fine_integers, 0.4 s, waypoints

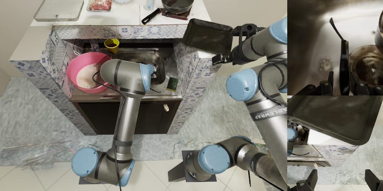R 367 -334 579, 48 2 -88, 3 -100 0, 88. L 718 98 42, 44 38 -81, 16 -92 -35, 33. Camera -116 42 1085, 53 -2 -85, -2 -100 2
36729,-33415,57872,-30318,-464,-7771,8758,71801,9830,4219,-26710,-1063,-6671,3336

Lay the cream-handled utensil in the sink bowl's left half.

36731,-33414,57877,-30317,-464,-7772,8760,71469,7822,10363,-26711,-1060,-6656,3819
